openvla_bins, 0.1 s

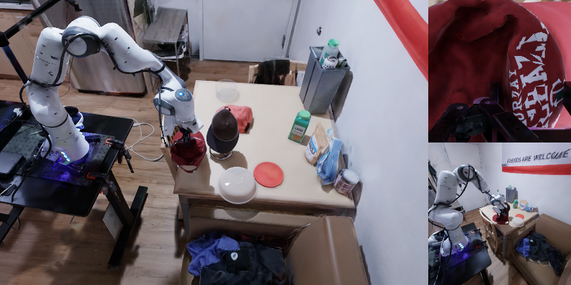R -135 -6 1433, -3 55 83, -4 -83 55, 64. Camera 1253, 1 -64 -77

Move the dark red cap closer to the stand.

127 122 130 128 129 130 73
